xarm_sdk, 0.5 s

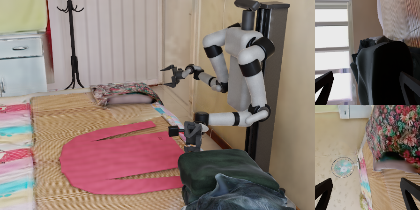R 191 -613 157, 77 -60 -23, -18 14 -97, 90. L 448 389 198, 59 80 -12, -7 -9 -99, 89. Camera 1014 1651 910, -30 -88 -36, -95 33 0
right.set_servo_cartesian([190.5, -612.6, 157.0, -103.4, -0.1, -128.0])
right.set_gripper_position(850)
left.set_servo_cartesian([448.1, 389.2, 198.2, -96.8, 0.1, -36.5])
left.set_gripper_position(839)

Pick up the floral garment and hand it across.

right.set_servo_cartesian([190.0, -612.7, 156.8, -103.7, 0.0, -128.0])
right.set_gripper_position(847)
left.set_servo_cartesian([452.5, 382.2, 202.5, -97.5, 0.4, -39.6])
left.set_gripper_position(849)
